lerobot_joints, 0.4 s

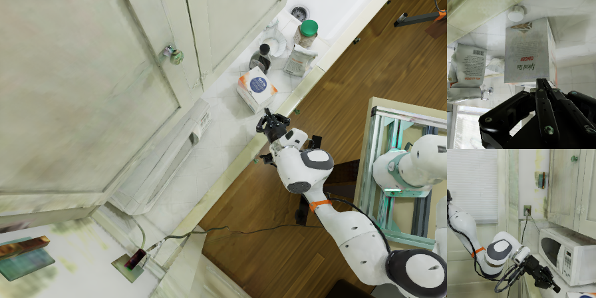R joints 84 75 -59 -145 31 177 77, 508 -119 142, 36 -78 -51, 90 43 -1, 0. Camera 612 209 1201, 3 -14 -99, -98 -21 1
{"j1.pos": 83.7, "j2.pos": 75.2, "j3.pos": -59.4, "j4.pos": -144.8, "j5.pos": 30.9, "j6.pos": 177.3, "j7.pos": 77.1, "grip.pos": 0}

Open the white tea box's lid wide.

{"j1.pos": 82.3, "j2.pos": 75.6, "j3.pos": -58.7, "j4.pos": -143.5, "j5.pos": 32.2, "j6.pos": 176.1, "j7.pos": 77.4, "grip.pos": 0}
